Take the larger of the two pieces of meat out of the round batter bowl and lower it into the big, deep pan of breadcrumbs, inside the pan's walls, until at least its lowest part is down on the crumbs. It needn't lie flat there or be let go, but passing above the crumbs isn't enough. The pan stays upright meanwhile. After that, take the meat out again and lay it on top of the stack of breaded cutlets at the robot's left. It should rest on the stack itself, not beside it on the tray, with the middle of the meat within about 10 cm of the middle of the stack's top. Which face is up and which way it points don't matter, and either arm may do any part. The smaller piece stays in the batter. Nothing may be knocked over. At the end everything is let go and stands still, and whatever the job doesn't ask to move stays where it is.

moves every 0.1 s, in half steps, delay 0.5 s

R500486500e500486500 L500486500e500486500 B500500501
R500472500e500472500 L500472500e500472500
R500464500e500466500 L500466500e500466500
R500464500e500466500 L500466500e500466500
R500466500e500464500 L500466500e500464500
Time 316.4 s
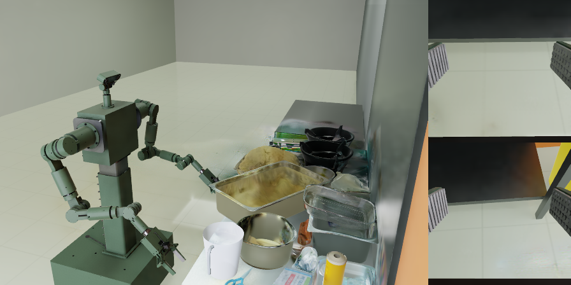C520 R463782606569568474462503408087e331734648 L519796808569568474466498406086e390737862 E500528

R500466500e500464500 L500464500e500464500
R500464500e500464500 L500464500e500464500
R500464500e500466500 L500466500e500466500
R500464500e500466500 L500466500e500466500
R500466500e500466500 L500466500e500466500
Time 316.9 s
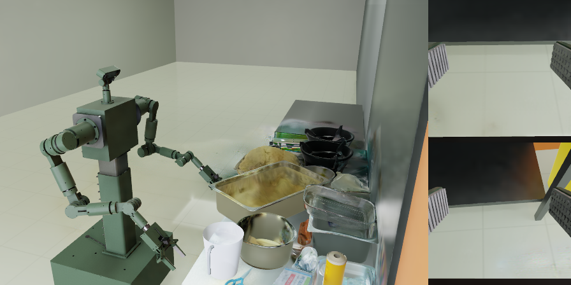C520 R464775606569568474462503408086e332728648 L519789808569568474466498406086e390731862 E500528

R500466500e500464500 L500464500e500464500
R500464500e500464500 L500464500e500464500
R500464500e500464500 L500464500e500466500
R500466500e500466500 L500466500e500466500
R500466500e500466500 L500466500e500466500
